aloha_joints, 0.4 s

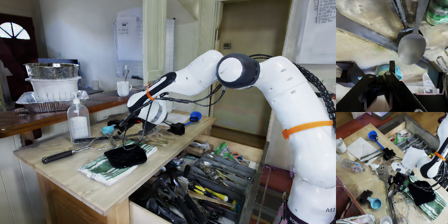R joints -5 39 14 -94 34 174 -50, 831 78 53, 65 23 -72, -34 94 0, 52. Camera 15 626 464, 64 -71 -30, -74 -67 2
[-0.080, 0.682, 0.237, -1.648, 0.590, 3.044, -0.868, 0.59]

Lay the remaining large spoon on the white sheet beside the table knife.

[-0.117, 0.722, 0.286, -1.645, 0.599, 3.079, -0.912, 0.59]
